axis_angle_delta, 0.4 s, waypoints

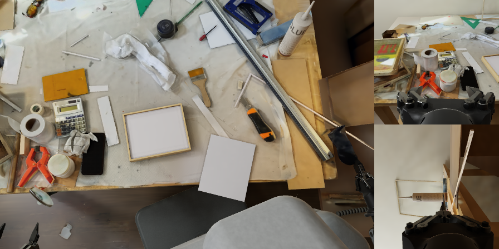R 112 -566 54, 100 -9 0, 0 0 -100, 1. L 294 455 238, 76 -30 -57, -37 -93 0, 89. Camera 127 41 1193, 26 -11 -96, -38 -93 0

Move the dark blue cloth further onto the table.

right position: -0.4 0.5 1.0; rotation: -0.25 0.57 0.79 0.7; gripper: 0.0
